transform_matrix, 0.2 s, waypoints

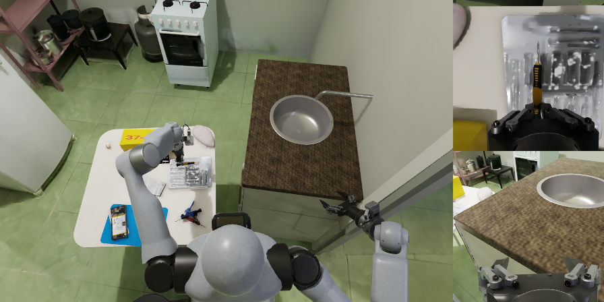R 294 -435 242, 74 34 -58, 41 -91 -1, 90. L 586 244 58, -1 0 -100, -100 -4 1, 11. Camera -110 8 1317, 52 -1 -85, -4 -100 -2
right matrix: 0.533 0.408 0.741 0.294 0.225 -0.913 0.340 -0.435 0.816 -0.015 -0.578 0.242; gripper: 0.090
left matrix: 0.042 -0.999 -0.005 0.586 -0.999 -0.042 -0.002 0.244 0.002 0.005 -1.000 0.058; gripper: 0.011

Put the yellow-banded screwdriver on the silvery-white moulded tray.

left matrix: 0.038 -0.999 -0.004 0.586 -0.999 -0.038 -0.004 0.243 0.004 0.004 -1.000 0.050; gripper: 0.000
